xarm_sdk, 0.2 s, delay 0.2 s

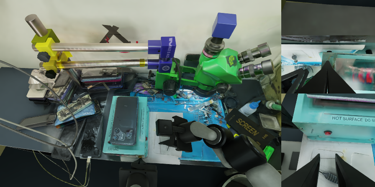R 431 47 54, -4 68 -73, 100 7 1, 29. L 355 116 46, 63 2 -78, -2 100 0, 0. Camera 308 79 575, 50 9 -86, 8 -100 -6
right.set_servo_cartesian([431.0, 47.4, 53.8, 179.6, -43.3, 94.3])
right.set_gripper_position(271)
left.set_servo_cartesian([354.7, 115.9, 45.9, 179.9, 39.1, -178.7])
left.set_gripper_position(0)

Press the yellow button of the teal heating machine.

right.set_servo_cartesian([426.2, 51.3, 49.0, 180.3, -44.4, 90.8])
right.set_gripper_position(280)
left.set_servo_cartesian([362.1, 117.5, 49.6, 179.4, 40.3, -179.1])
